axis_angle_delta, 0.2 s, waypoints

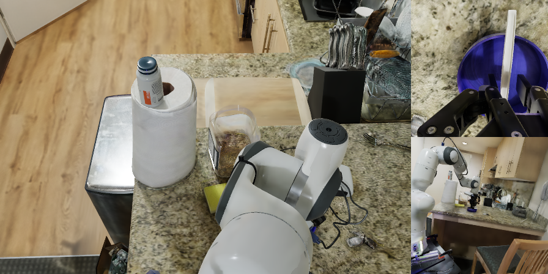R 596 113 35, 1 0 -100, 19 98 0, 30. Camera 134 7 903, 46 40 -80, 66 -75 1

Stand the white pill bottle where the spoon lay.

position: -0.1 0.0 1.2; rotation: -0.23 0.90 -0.37 0.3; gripper: 3.0
